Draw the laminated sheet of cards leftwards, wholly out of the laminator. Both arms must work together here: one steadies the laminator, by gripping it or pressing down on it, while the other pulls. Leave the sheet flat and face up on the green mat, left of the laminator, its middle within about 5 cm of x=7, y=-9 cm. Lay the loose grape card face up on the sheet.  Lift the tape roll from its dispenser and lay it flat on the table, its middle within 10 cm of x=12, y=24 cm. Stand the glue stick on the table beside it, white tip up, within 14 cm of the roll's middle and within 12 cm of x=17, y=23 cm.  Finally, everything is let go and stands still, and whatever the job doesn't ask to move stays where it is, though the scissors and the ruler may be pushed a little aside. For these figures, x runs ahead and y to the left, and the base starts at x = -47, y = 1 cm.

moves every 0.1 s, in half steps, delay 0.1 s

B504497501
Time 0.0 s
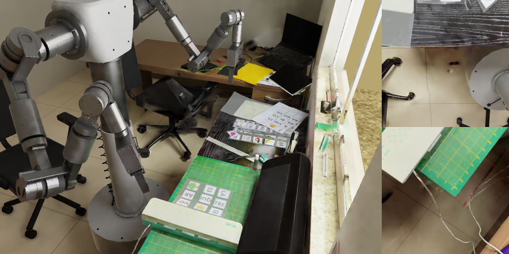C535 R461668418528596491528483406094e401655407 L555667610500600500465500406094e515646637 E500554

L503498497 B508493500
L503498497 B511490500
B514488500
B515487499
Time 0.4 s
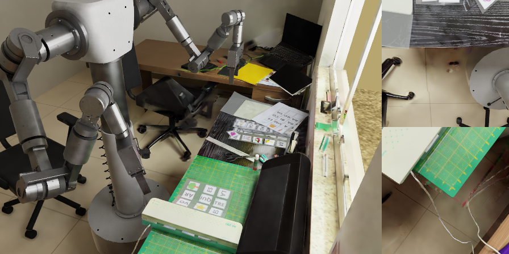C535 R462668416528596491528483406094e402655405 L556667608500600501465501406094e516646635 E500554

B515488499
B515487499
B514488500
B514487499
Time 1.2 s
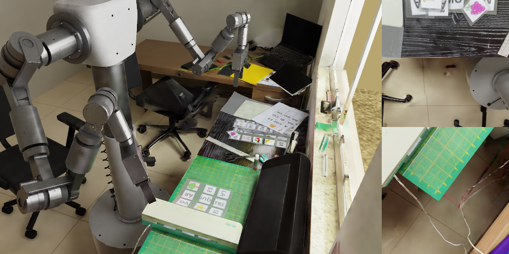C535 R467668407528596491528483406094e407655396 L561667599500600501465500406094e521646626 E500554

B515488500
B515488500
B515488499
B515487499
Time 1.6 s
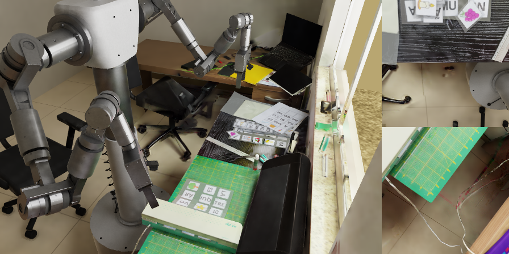C535 R469668403528596491528483406094e409655392 L563667595500600501465500406094e523646622 E500554

B515487499
B514487499
B514487499
B514487499
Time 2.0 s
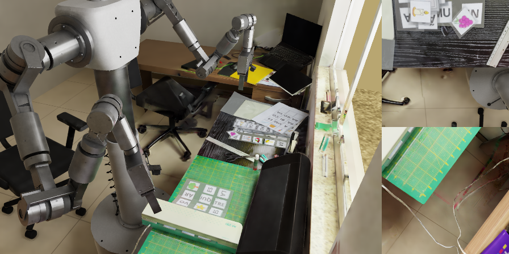C535 R472668398528596491528483405094e412655387 L566667590500600501465500406094e526646617 E500554

B515487499
B515488499
B515488499
B515488499
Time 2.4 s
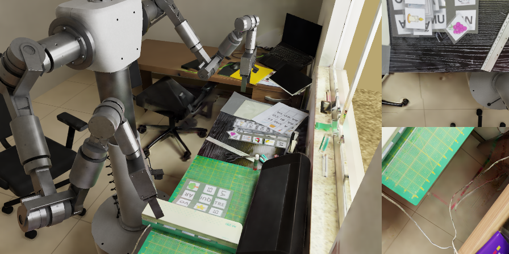C535 R474668393528596491528483405094e414655382 L568667585500600501464500407094e528646612 E500554

B515487499
B515487499
B515487499
B514487499
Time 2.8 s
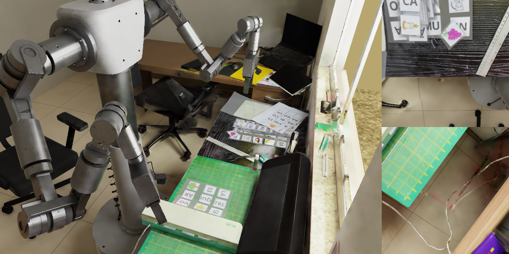C535 R476668389528596491528483405094e416655378 L571667581500600501464500407094e531646608 E500554

B514487499
B514487499
B511491499
B507494499
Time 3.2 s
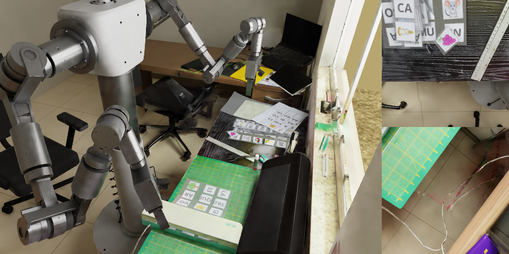C535 R478668385528596491528483405094e418655374 L573667576500600501464500407094e533646604 E500554

hold
hold
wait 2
R508512510503500501500e504504509
R531542539509500507500e515516531
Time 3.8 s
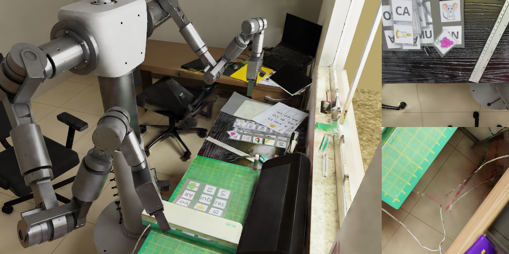C535 R479668383528596491527483405094e419656374 L574667575500600501464500407094e534646602 E500554

R553580578515500516500e530528559
R564610610515500522500e540534583
R560628631510498524500e540536598
R546634639505496524500e535532602
